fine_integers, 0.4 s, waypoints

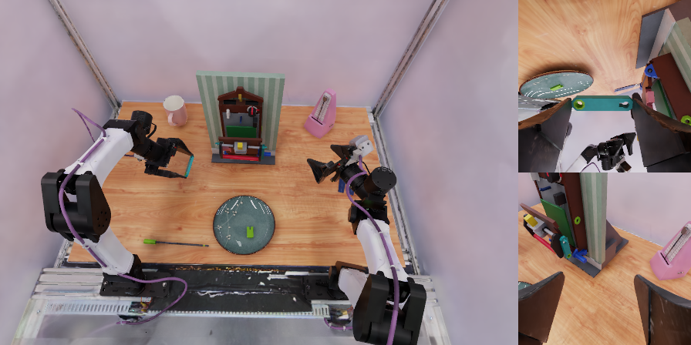R 335 -245 255, 80 59 4, 59 -80 0, 85. L 352 185 146, 16 -43 -89, 94 -22 27, 74. Camera -120 -49 917, 50 -1 -86, 1 -100 2
33493,-24469,25479,-18147,-6004,-18893,8472,35175,18539,14582,21426,16058,-1915,7416

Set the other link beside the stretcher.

33493,-24469,25479,-18132,-6015,-18913,8580,37671,16012,16410,17967,13655,-4987,3321
